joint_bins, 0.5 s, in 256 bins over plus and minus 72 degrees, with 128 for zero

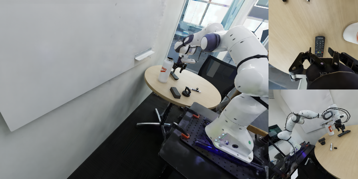R joints -39 63 -18 -63 17 125 -19, 595 484 68, 1 -2 -100, -77 63 -2, 74. Camera -687 171 581, 72 43 -55, 60 -77 19

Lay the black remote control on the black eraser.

128 129 128 129 128 129 129 217
